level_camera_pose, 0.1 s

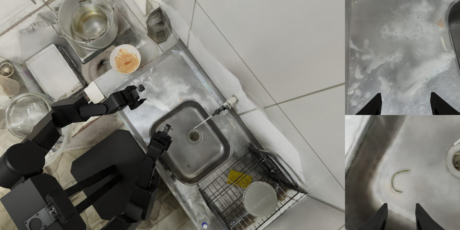R -43 1134 4, 22 90 38, 88 -1 -47, 30. L -157 1031 205, 52 79 33, 51 2 -86, 52. Camera 1287, 0 99 10, 100 0 0
R489784251522590538588499453030 L461758301552579533551502414052

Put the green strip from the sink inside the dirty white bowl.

R486797255515595527589499454030 L466757287558577528544500410057
